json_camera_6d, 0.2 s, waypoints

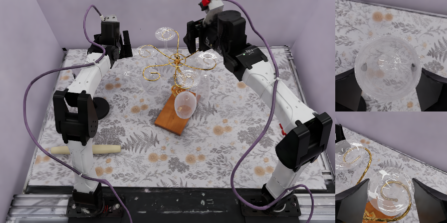R 91 -255 828, -48 -60 65, 87 -43 25, 69. L -210 -245 1032, -12 -39 91, 98 -17 6, 75. Camera 934, -3 -52 -86
{"right": {"position": [0.091, -0.255, 0.828], "rotation": [-0.128, -0.680, -0.722, 0.870, -0.427, 0.247], "gripper": 0.069}, "left": {"position": [-0.210, -0.245, 1.032], "rotation": [-0.128, -0.907, -0.402, 0.984, -0.166, 0.061], "gripper": 0.075}}

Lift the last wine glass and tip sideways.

{"right": {"position": [0.093, -0.257, 0.823], "rotation": [-0.133, -0.671, -0.729, 0.871, -0.431, 0.238], "gripper": 0.055}, "left": {"position": [-0.210, -0.246, 1.030], "rotation": [-0.125, -0.905, -0.407, 0.984, -0.164, 0.064], "gripper": 0.061}}
